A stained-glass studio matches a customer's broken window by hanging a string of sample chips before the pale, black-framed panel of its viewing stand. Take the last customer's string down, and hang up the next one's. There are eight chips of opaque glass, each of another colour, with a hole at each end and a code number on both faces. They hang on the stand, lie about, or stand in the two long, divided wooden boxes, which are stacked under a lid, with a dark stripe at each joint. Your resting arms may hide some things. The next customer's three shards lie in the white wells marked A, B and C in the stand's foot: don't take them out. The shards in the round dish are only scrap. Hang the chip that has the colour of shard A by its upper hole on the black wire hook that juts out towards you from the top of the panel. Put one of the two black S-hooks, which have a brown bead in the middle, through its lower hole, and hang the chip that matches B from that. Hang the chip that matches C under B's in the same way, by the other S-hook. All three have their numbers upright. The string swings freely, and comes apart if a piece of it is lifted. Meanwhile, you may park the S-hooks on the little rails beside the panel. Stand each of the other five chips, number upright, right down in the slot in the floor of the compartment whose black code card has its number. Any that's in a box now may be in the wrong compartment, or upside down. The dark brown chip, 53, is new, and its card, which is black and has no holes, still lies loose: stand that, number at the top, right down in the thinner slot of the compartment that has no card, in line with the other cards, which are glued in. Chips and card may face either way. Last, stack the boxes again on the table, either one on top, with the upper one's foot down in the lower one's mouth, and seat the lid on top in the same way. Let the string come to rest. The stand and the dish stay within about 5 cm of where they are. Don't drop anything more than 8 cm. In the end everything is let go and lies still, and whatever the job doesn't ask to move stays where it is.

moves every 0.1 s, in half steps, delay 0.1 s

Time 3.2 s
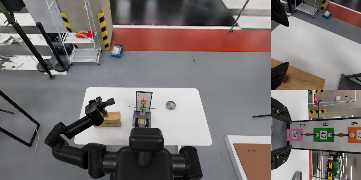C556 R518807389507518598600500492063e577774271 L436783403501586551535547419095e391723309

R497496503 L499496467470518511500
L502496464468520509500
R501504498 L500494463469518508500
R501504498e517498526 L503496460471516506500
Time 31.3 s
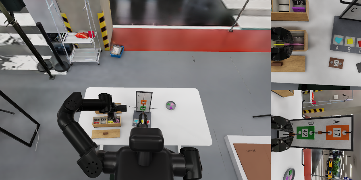C556 R519791389508517598600500492010e591771286 L460805380510599501505501400005e412681338

hold
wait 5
R526498488 L504508501
R555496476 L507514501499500504496
R545500481 L507510501
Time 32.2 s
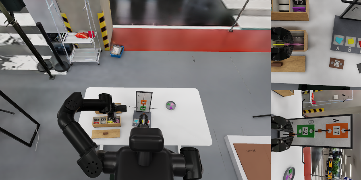C556 R525790386508517598600500492010e596769284 L460807380508600501505500400005e413681340

R548498497 L510508501499500504496
R561494506502500501491e545482476 L511512502500500506496
R579494510e553476472 L513514501500500506496
R549498505 L510508501
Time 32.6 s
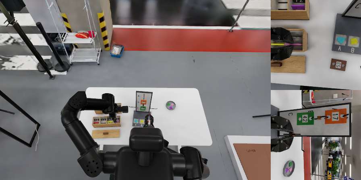C556 R535789387508516598600501492010e604766281 L460809380504600501506500400005e417683342

R542496518 L510512501499502504496
R550496531 L510518501499502507496
R547494528503500497491 L510514501
R519494514 L509506502
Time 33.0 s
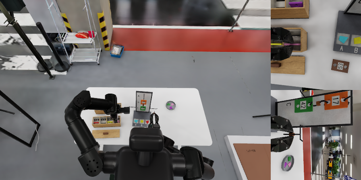C556 R544789391508516598600500492010e609763280 L461812380500600500505500400005e420684345

R502498504 L509502505
L509500505500500500514
R500498503 L509500505500500500506
L507496504
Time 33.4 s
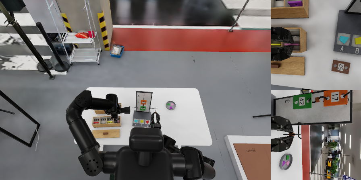C556 R544789391508516598600500492010e610762280 L461813381499600500506500400011e421684345

L508492499
L508464499
L507436501
L522430508503494497508
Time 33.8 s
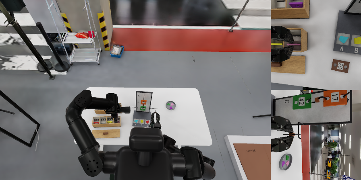C556 R544789391508516598600500492010e610762280 L461807380499600499506499400010e421682345

L535436512503486497508
L542436513501482498506
L547432517503480500500
L541442517504486498500
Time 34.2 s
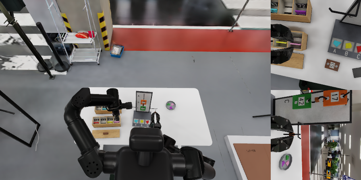C556 R544789391508516598600500492010e610762281 L467794381499600499520500402017e424675344

L539446516503488497500
L535450512501486498500
L532454515501488498500
L528462511501490498500
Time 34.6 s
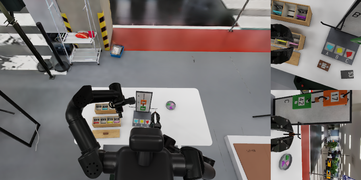C556 R544789391508516598600500492010e610762281 L473785382499600499530499405017e427672344

L519476509501494498500
L518480507501496498500
L517480504501494498500
L519478506
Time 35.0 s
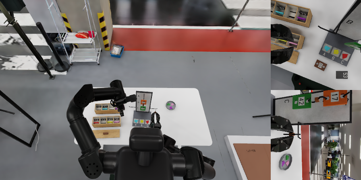C556 R544789391508516598600500492010e610762281 L474782383499600499534500406017e429670344

L516480506501496498500
L514482505
L514484505501496498500
L516484503
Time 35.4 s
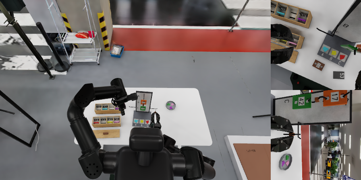C556 R544789391508516598600500492010e610762281 L476779383499600499537500407017e430668344

L512488505
L510492504
L507496501
L508496499
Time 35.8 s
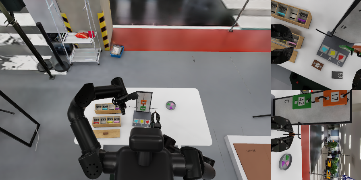C556 R544789391508516598600500492010e610762281 L477778384500600500537500407017e431668344

L508496499
L507496501
L504498501
hold
hold
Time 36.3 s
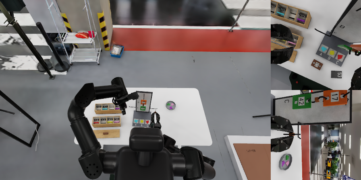C556 R544789391508516598600500492010e610762281 L478778384500600500537500407017e431668344

hold
R501500514
R502502528
R501504530
R502510523
R501514520
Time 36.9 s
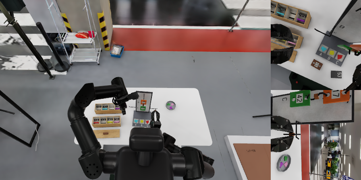C556 R545790396508516598600500492010e609763283 L478778384500600500537500407017e431668344

R503514521
R501514514
R499514507
R497510503500502500514
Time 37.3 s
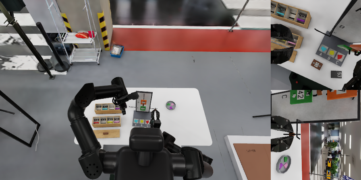C556 R545793399508516598600500492010e607764284 L478778384500600500537500407017e431668344

R497502500500502500511
R498500499500500500509
hold
hold
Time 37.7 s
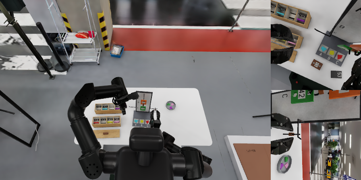C556 R545794399508516598600500492019e607764284 L478778384500600500537500407017e431668344

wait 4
R497496479
R496492456
R472488449499500502540
R450482457499500502540
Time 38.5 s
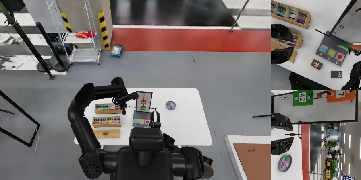C556 R544792393509516598600499491027e607764282 L478778384500600500537500407017e431668344

R433474479499498502534
R430474495497498500516
R435470504499500502507e445526508
R434468506e438526507
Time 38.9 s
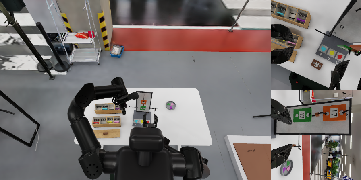C556 R529786390508517598600499492061e598768283 L478778384500600500537500407017e431668344

R438474504
R445476505
R466486505
R483494517
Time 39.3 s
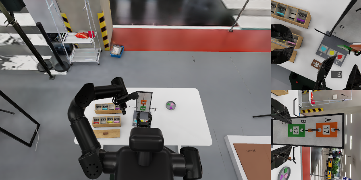C556 R520782391508517598600500492062e590771285 L478778384500600500537500407017e431668344

R490500526
R488498529
R494498519
R500500516
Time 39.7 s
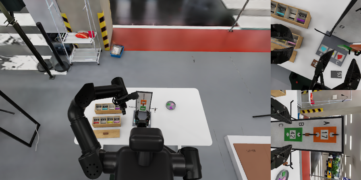C556 R518782395508517598600500492062e587771288 L478778384500600500537500407017e431668344

R502504515
R503504518
R503502518
R504502517
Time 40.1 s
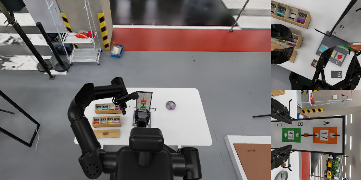C556 R518782398508517598600500492062e587771289 L478778384500600500537500407017e431668344

R504502517
R501502511
R500500506e504496514
Re506496511
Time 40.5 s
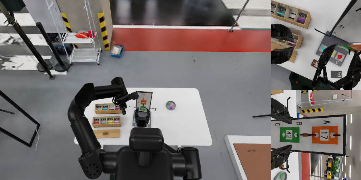C556 R518783400508517598600500492062e587771291 L478778384500600500537500407017e431668344

hold
hold
hold
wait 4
R502502501500500500460
